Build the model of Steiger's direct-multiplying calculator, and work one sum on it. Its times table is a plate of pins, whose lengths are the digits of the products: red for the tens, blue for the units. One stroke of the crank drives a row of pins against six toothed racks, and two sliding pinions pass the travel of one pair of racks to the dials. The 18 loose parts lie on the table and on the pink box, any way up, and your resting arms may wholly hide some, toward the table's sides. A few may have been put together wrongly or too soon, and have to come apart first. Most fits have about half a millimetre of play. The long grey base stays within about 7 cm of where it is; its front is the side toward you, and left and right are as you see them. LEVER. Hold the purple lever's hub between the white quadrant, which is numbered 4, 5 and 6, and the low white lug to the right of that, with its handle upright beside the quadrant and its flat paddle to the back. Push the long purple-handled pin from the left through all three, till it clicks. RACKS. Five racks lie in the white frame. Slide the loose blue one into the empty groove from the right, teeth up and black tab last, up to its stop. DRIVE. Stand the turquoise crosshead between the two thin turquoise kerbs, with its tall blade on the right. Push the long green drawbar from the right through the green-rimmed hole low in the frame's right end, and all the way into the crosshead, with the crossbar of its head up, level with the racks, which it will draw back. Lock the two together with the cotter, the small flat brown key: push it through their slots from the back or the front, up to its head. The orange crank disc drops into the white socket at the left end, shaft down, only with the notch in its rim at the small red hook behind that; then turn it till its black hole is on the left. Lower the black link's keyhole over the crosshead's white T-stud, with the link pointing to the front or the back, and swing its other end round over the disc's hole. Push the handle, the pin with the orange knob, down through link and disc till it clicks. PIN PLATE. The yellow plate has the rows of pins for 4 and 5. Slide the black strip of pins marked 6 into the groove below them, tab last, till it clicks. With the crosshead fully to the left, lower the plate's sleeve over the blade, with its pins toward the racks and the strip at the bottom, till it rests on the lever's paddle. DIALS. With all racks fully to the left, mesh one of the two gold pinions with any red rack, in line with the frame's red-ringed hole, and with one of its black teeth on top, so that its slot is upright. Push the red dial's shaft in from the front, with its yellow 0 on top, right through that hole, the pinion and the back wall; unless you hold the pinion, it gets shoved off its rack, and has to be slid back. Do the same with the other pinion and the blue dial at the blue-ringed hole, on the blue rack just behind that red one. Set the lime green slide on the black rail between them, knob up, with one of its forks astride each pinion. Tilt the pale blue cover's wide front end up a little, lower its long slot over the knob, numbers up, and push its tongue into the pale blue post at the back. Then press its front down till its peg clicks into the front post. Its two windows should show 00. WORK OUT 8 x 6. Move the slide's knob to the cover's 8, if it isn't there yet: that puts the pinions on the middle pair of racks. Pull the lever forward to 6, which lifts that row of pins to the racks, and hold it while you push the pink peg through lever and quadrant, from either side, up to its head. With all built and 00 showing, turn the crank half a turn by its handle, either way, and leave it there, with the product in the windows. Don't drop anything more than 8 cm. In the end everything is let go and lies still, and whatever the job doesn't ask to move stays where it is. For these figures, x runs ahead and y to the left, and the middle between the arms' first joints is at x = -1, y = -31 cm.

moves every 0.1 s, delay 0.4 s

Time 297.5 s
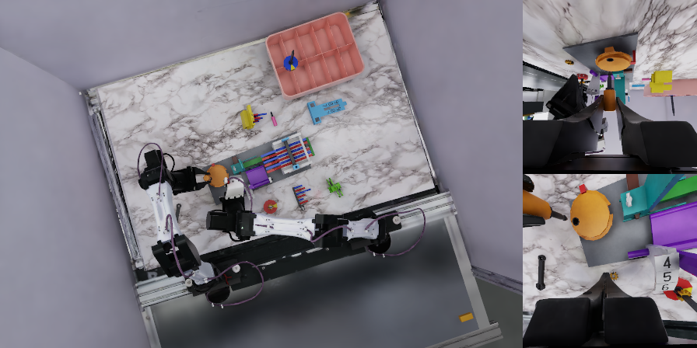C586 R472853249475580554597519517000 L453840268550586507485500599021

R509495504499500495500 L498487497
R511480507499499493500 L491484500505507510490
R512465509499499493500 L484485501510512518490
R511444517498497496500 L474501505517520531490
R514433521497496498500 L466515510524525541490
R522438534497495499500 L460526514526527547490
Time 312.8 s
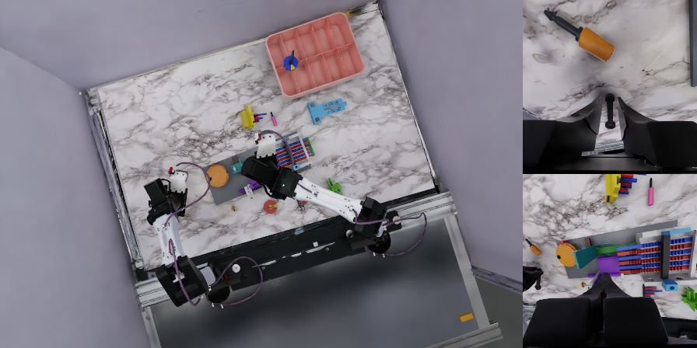C586 R498833280473583549596517524000 L425864245504597526599500485016

L500494499
L500488499
L500478499
L500469500
L498467502
L496469504
L497479502
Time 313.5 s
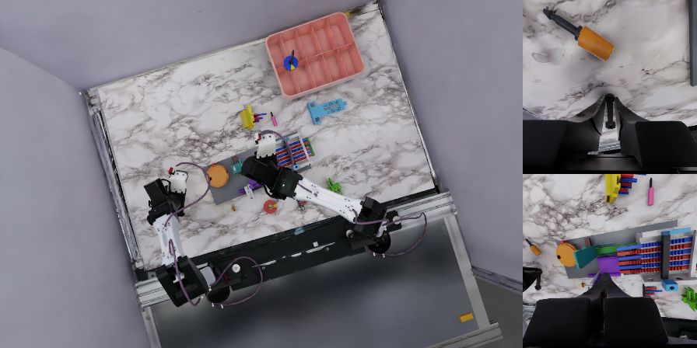C586 R498833280473583549596517524000 L425863244504597525599499485016

L498486500
L498490501
L497490503
L496490505
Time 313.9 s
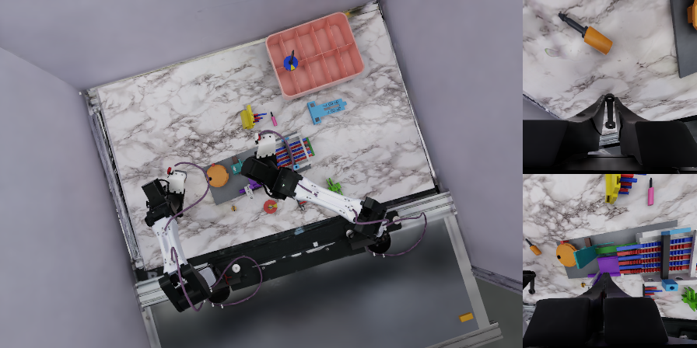C586 R498833280473583549596517524000 L425857245504597526599500485016

L495490505
L496491505
L497494504
L500497501
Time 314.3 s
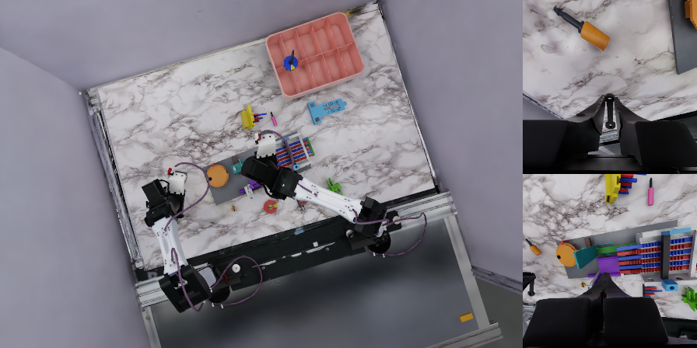C586 R498833280473583549596517524000 L425856244505597524599499485016

hold
hold
hold
hold
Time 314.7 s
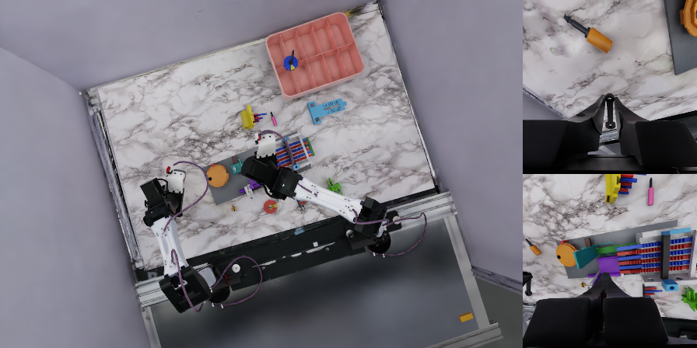C586 R498833280473583549596517524000 L425854245504597526599500485017

R494493497501500503500 L502498505499496499490
R488486494502501506500 L505496510497493499490
R475475485503502515500 L509491524496487499490
R461464478505503524500 L512490535494483498490
R451462463506503532500 L521493547492479498490
R450462453505502538500 L526494554491476498490
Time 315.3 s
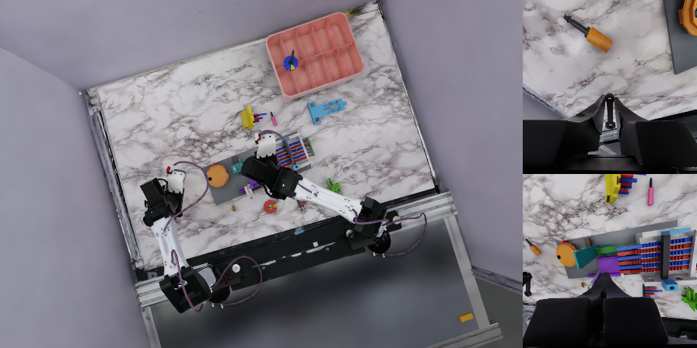C586 R498833280473583549596518524000 L425853245504597526599500486017

R458467451503502538500 L534495557492475499490
R464469454501502536500 L539497558493474500490
R471470461500502533500 L543501552495474500490
R477471464499502530500 L546504548495475500490
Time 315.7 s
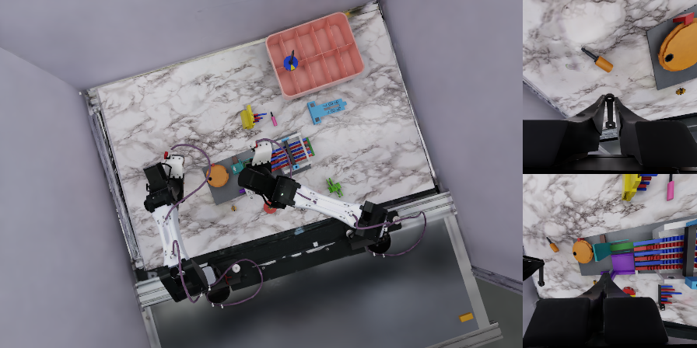C586 R488830270458575552591534525000 L429846262501597525600500498016

R483473469498501525500 L546508541496477500490
R486473473498501522500 L545510537496478501490
R489475480498501517500 L542513530497481501490
R494479484499500513500 L539514526498482501490
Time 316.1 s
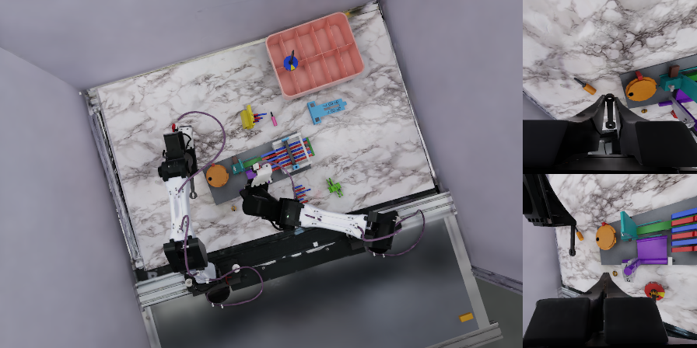C586 R482830256442563551580554525000 L442842283497597525599499515016

R495481489499500510500 L534516521499485501490
R496482493500500508500 L531518520500487501490
R496481495500500508500 L522523515500490502490
R496481495500500507500 L514528511499493502490
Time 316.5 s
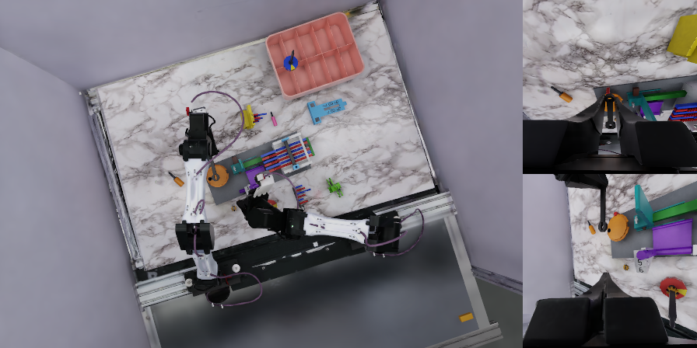C586 R481829249434557549573563524000 L457842296495596526596498528016

R497482495500500507500 L505529505498495502490
R496482495500500506500 L500528503498496502490
R497484496500500506500 L499524502498497502490
R498489497500500504500 L498524501498497502490
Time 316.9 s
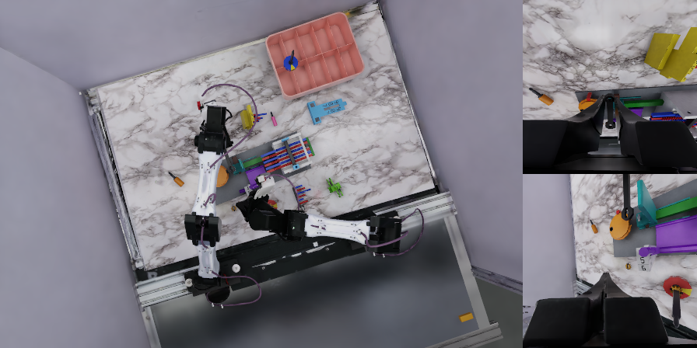C586 R481828249433556549572565524000 L465843301494596527594497534017

R498495499 L499522500497497502490
L499522500497497502490
R500503500 L499522500497497502490
R500503500 L498522500497497502490
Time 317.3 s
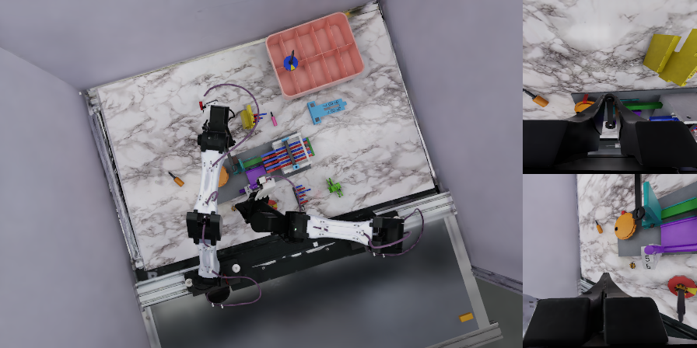C586 R480824248431553549569568524000 L466845302493596527594497535017

R500503500 L499520500497498502490
R500503500 L499514499
R500503500 L500505500
R500503500
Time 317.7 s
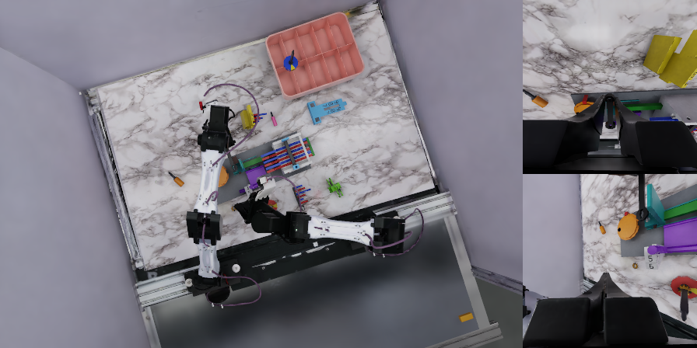C586 R480823248430552549568569524000 L466846302493596526593497536017

R500503500 L501496501
R500503500 L501496500
R500502500 L501496500
R500503500 L500496500
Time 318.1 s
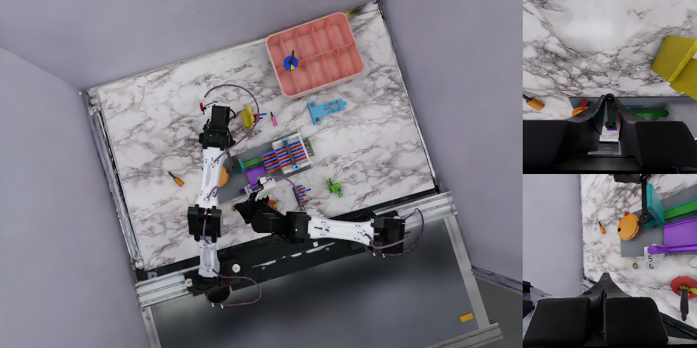C586 R480823248430552549568569524000 L465852301491597523593500538017

R500502500 L500496500
R500502500 L500497500
R500502500 L500497500
R500502500 L500497500
R500502500 L500497500
R500502500 L500497500
R500502500 L500497500
R500502500 L500497500
R500502500 L500497500
L500497500
L500497500
L500497500
L500497500
L500497500
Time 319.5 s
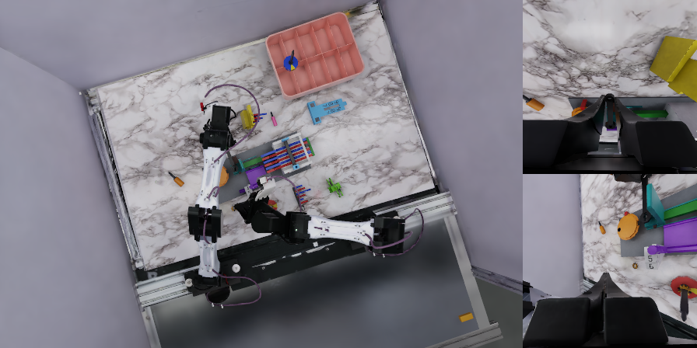C586 R480823248430552549568569524000 L466852302491597524593500538017

L500498500501500502490
L499498501501500503490
L500500501502500503490
L500503501
L499505500
L499507500501500501490
L499506501
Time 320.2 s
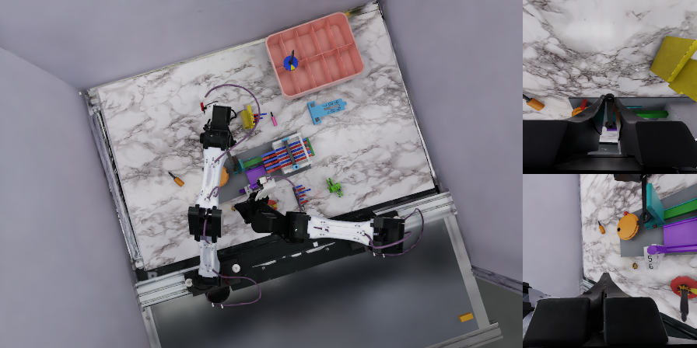C586 R480824248430552549568569524000 L466852302490597524593500538017

L499505501
L499505501
L499505501
L499504501
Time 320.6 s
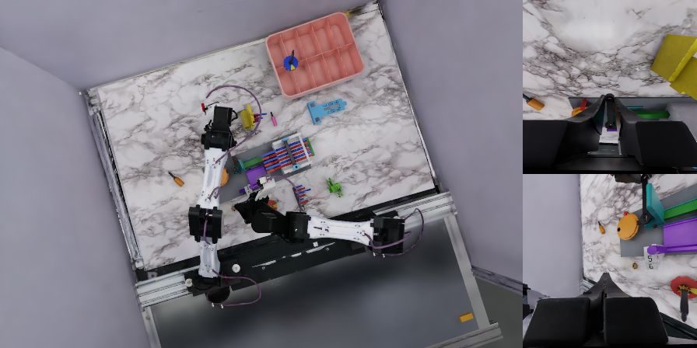C586 R480824248430552549568569524000 L466852301489597524593501537017

L499504501
L499504501
L499504501
L499504500
L499502500
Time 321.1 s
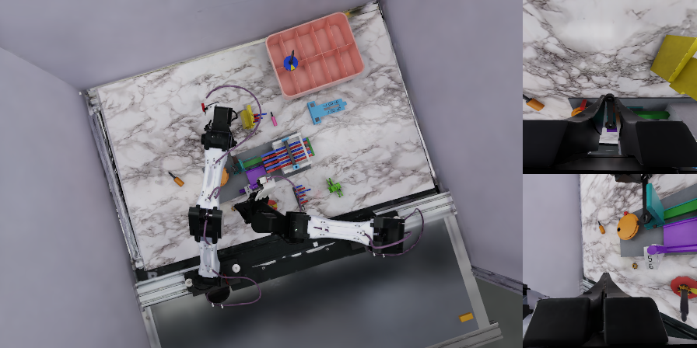C586 R480824248430552549568569524000 L466852301489596524593501537017

hold
hold
hold
L500503501
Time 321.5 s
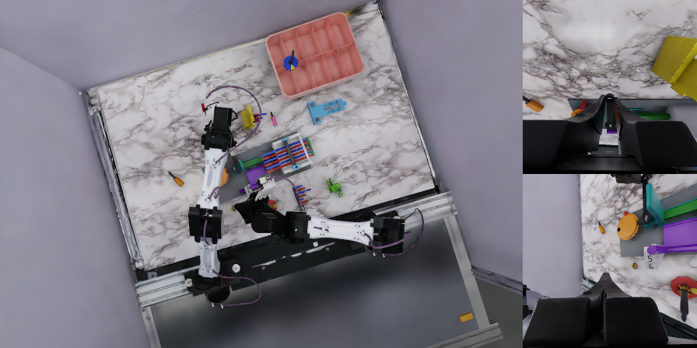C586 R480824248430552549568569524000 L466853301489596525593501537017

L500505501
L500506501
L500508500
L500507499
L500506499
L500503500
L501502500
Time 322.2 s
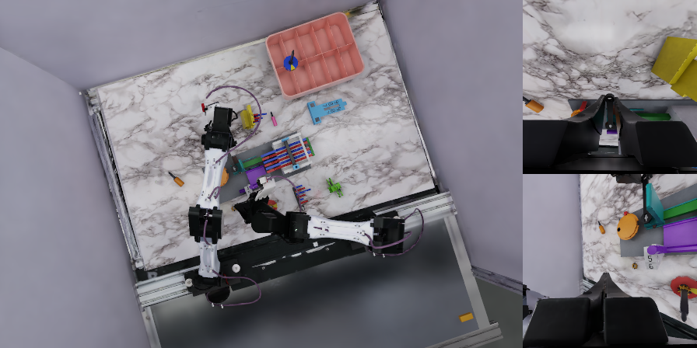C586 R480824248430552549568569524000 L466854302489596525593501537017

L501502500
L500502500
L501502500
L500502500
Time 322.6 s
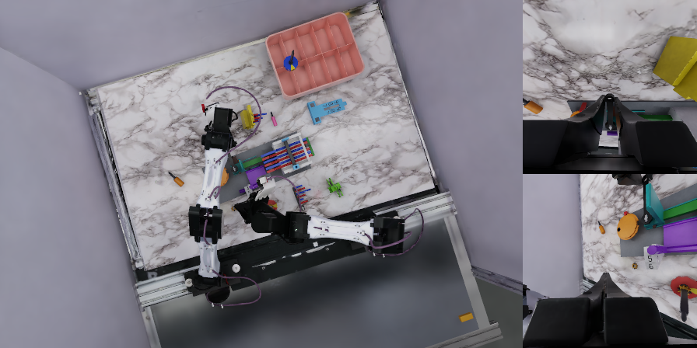C586 R480824248430552549568569524000 L466854302488596525593501537017

L501502500
L500502500
L500502500
L500502500
L500502500
L499502500499499499490
L498503501
L496502500500495499490
L494502500500492499490
L490502498501488499490
L488501497501484500490
L486499494502480500490
L483495492503477500490
L482492490504475500490
L482490489503474500490
L483491487503474500490
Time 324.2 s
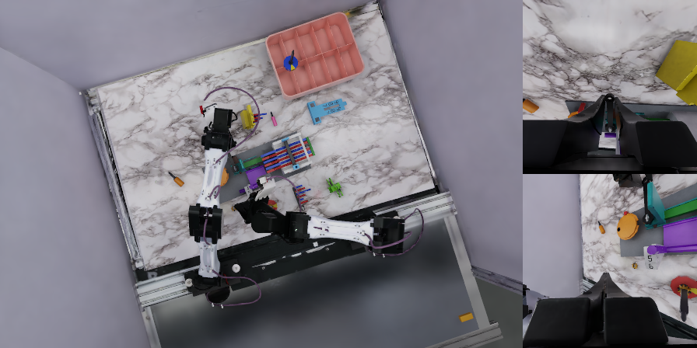C586 R480824248430552549568569524000 L465856301486596524590502544017

L483491486503474500490
L483490484503474501490
L484490484502474501490
L485491483501475500490
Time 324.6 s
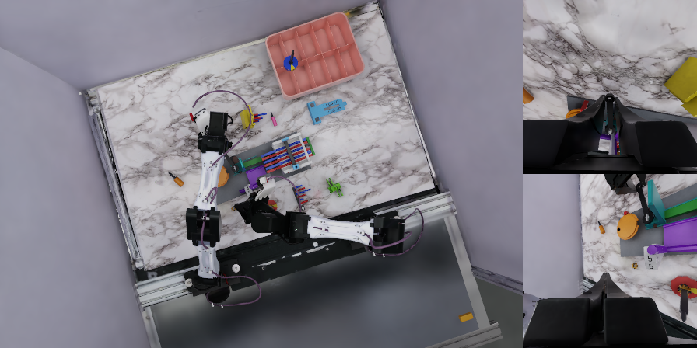C586 R480824248430552549568569524000 L460856298480595522578502563016

L485491482501475500490
L484491480501474500490
L485491479500474500490
L486491478500474500490
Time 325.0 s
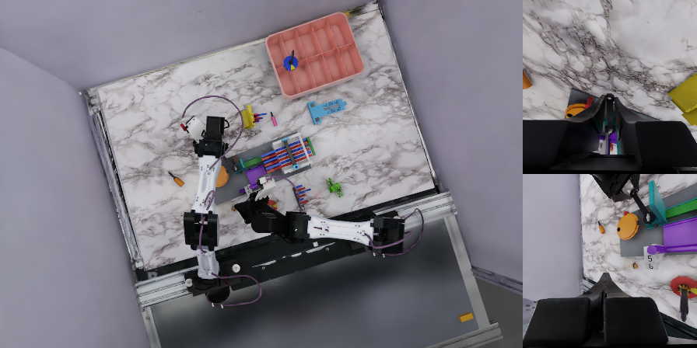C586 R480824248430552549568569524000 L457856295474595519563501578016

L487491478500474500490
L487491477500473500490
L488491476500473500490
L489491476499473500490
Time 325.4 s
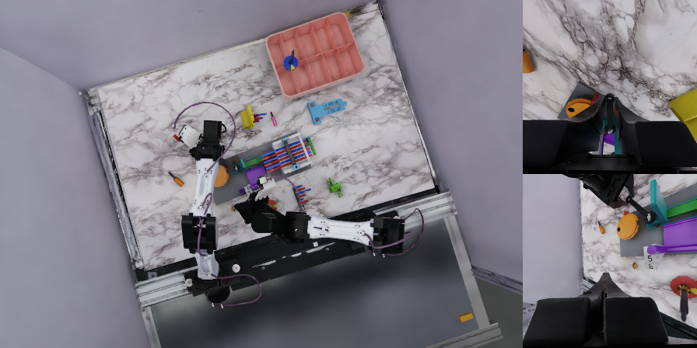C586 R480824248430552549568569524000 L454856291471595515548501588016

L489490475499474500490
L490492474499473500490
L491493473499472500490
L492493473499473500490
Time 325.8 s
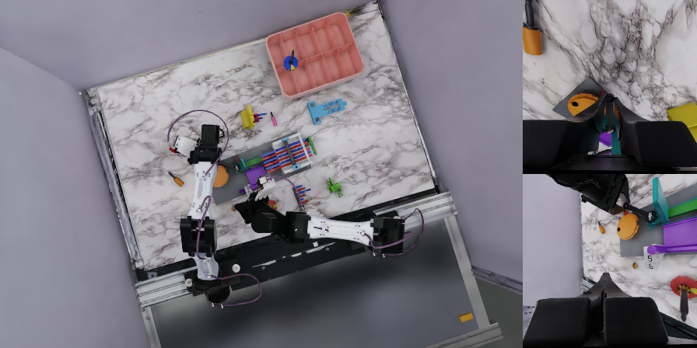C586 R480824248430552549568569524000 L453856286469595509528500596017

L493493474498474500490
L495493475498476500490
L497493476498477500490
L498493477498479500490
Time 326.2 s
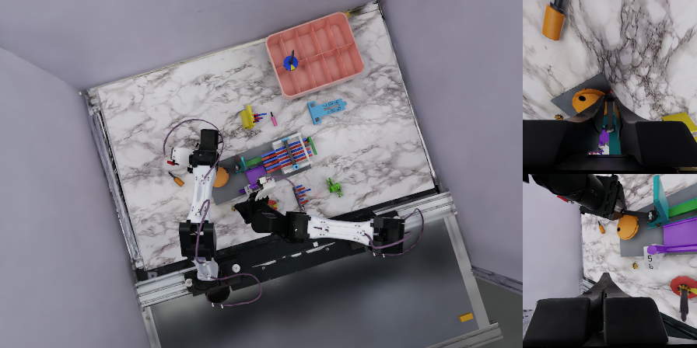C586 R480824248430552549568569524000 L452855281468595502505499600017

L498493478498480500490
L499493479498482500490
L499493480499483500490
L499493481499484500490
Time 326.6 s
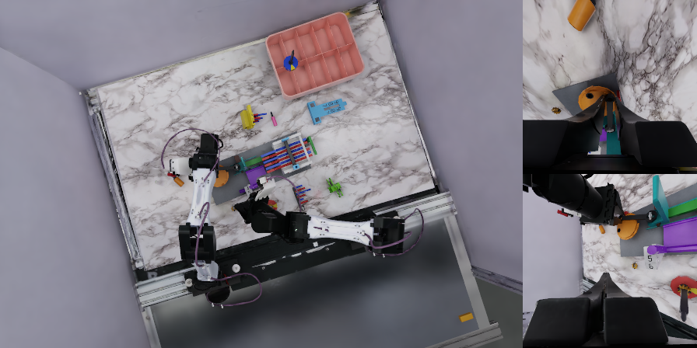C586 R480824248430552549568569524000 L452855276468595496487500599016

L498493482498485500490
L499493484498487500490
L499493485498489500490
L498493487498491500490
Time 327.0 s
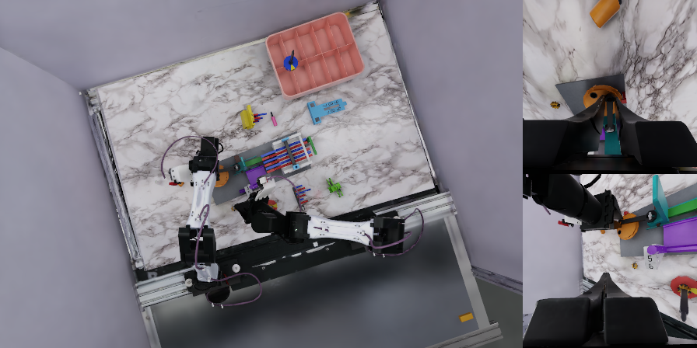C586 R480824248430552549568569524000 L452855272469595492474500597016

L498493488498492500490
L498493489498493500490
L497493490498494500490
L497493490498495501490
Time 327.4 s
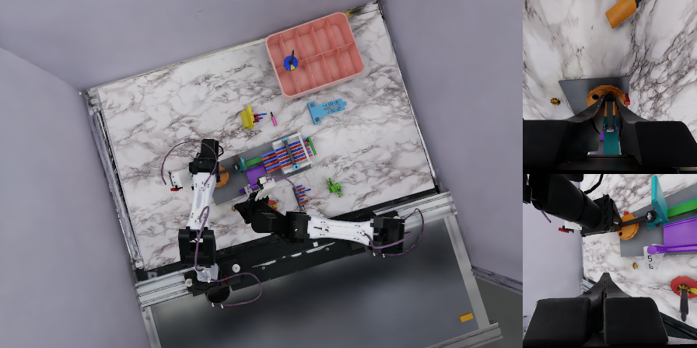C586 R480824248430552549568569524000 L452855270470595489467500594016

L497493491498495501490
L498493492498497501490
L497494493
L498495496
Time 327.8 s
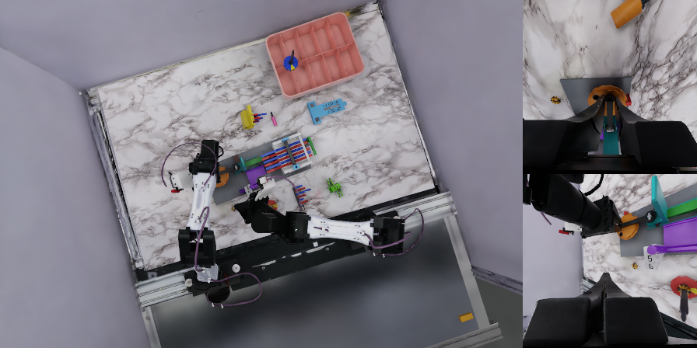C586 R480824248430552549568569524000 L452855270471595488465501594016

L499496497
L500498497
L500499498
L499499498
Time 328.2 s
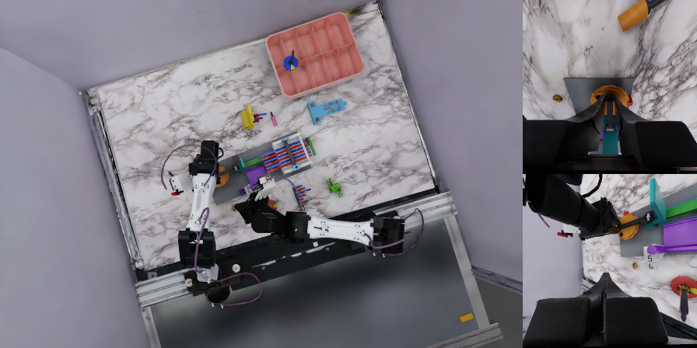C586 R480824248430552549568569524000 L452854269471595487462501592016

L499499498
L499499499
hold
hold
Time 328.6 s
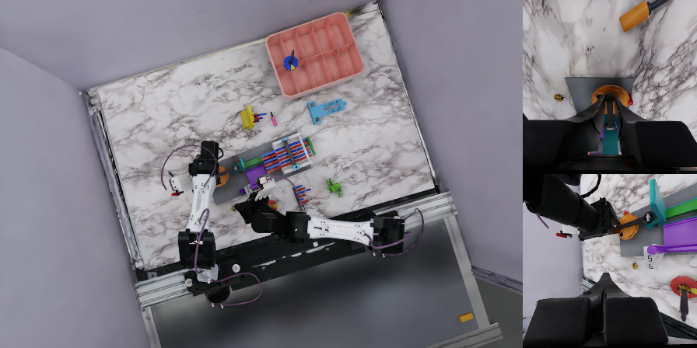C586 R480824248430552549568569524000 L452854268471595486461501592017

hold
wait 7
L503500499501503500508
L506500497501505501500
L509500494502508501500
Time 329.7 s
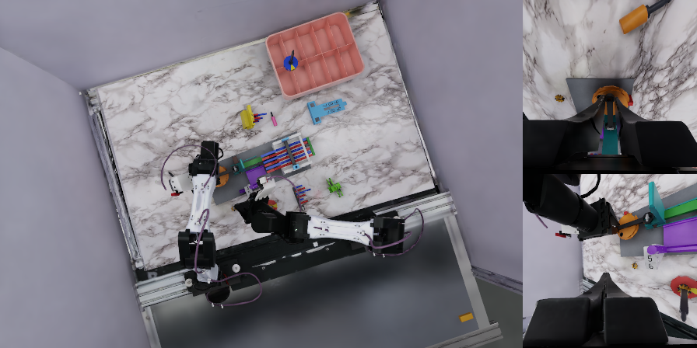C586 R480824248430552549568569524000 L452853268470594486461501592017

L511502491502510502500
L512504489502510500500
L513505489501509497508
L511506490500506495500
L509507490499503494500
